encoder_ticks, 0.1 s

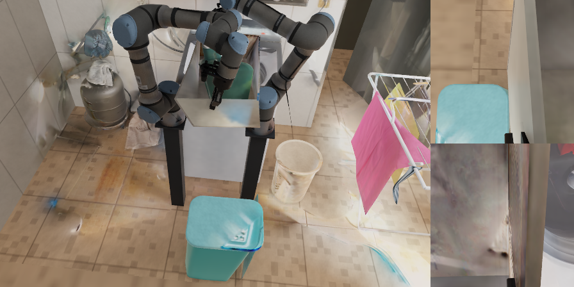R joints -24 -71 -96 -117 84 -28, 258 -66 1212, 0 -25 -97, 100 6 -2, 9. L joints -205 -82 -88 -114 81 -207, -309 -4 1216, -4 27 -96, 100 5 -3, 9. Camera -1357 -90 2103, 69 4 -73, 10 -99 4
1771,1246,954,717,3007,1732,9,-280,1119,1050,754,2974,-304,9

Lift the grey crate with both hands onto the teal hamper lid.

1816,1269,939,702,3013,1767,0,-306,1086,1076,762,2964,-340,0
